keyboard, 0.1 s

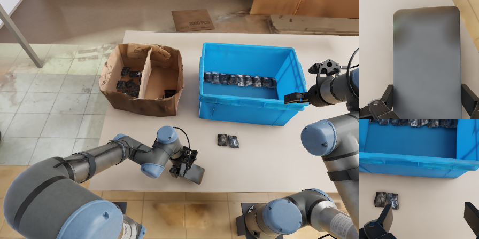R 456 605 467, 0 89 46, 100 0 1, 88. L 38 979 334, 24 96 -10, -43 2 -90, 81. Camera 1022, 2 85 53, 100 -2 0

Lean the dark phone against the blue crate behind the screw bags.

L> r17 w5 i4 e5 l3 x40
